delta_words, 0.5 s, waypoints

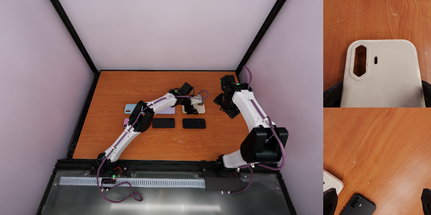R 351 700 413, 28 94 18, 56 -1 -83, 89. L 219 831 501, 71 70 0, -1 1 -100, 75. Camera 851, -1 85 52, 100 2 0

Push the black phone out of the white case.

R left 1 away 1 tipaway 0 open 1 L left 2 down 5 near 2 tipnear 1 tipleft 1 close 41
